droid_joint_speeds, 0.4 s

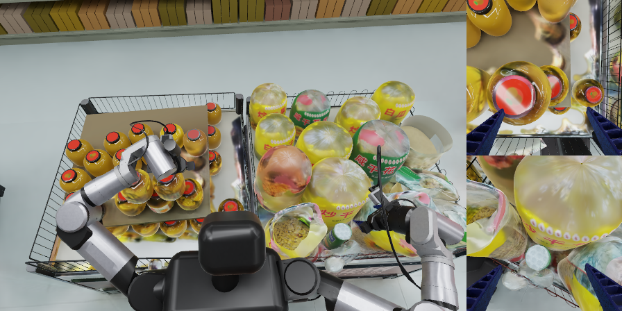R joints 79 -76 -81 -101 50 -70 35, 234 -522 405, 48 25 -84, 48 -88 1, 103. L joints -111 75 -69 -105 97 90 28, 431 184 471, 40 1 -91, 2 -100 0, 102. Camera -101 -34 1408, 53 -1 -85, -5 -100 -2

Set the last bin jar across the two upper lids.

[0.00, 0.00, 0.00, 0.00, 0.00, 0.00, 0.00, 0.00, -0.15, -0.11, 0.03, -0.19, -0.12, 0.02, -0.33, 0.00]
